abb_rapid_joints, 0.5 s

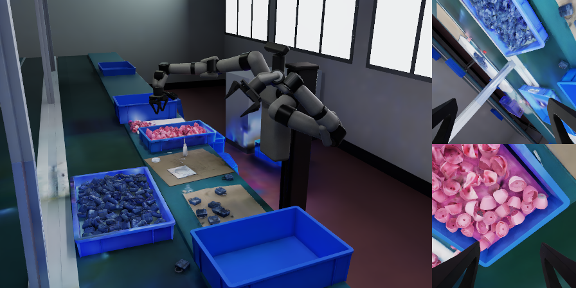R joints -58 51 -28 -43 -27 -75 -85, 465 -452 218, 0 0 -100, 65 76 -1, 60. L joints 36 67 106 -138 19 -26 -86, 331 315 423, 77 -5 -64, -48 61 -63, 89. Camera 898 1707 817, -31 -89 -34, -94 33 0
T_ROB_R: MoveAbsJ [-58.4,51.4,-28.2,-43.1,-27.4,-74.6,-85.4], vmax, fine, tool0;
T_ROB_R: g_MoveTo 59.9;
T_ROB_L: MoveAbsJ [36.5,66.8,106.4,-138.2,19.0,-25.6,-85.6], vmax, fine, tool0;
T_ROB_L: g_MoveTo 89.1;

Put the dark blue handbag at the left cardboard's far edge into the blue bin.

T_ROB_R: g_MoveTo 60.7;
T_ROB_L: MoveAbsJ [25.5,63.7,82.4,-132.2,9.9,-10.4,-85.0], vmax, fine, tool0;
T_ROB_L: g_MoveTo 88.9;
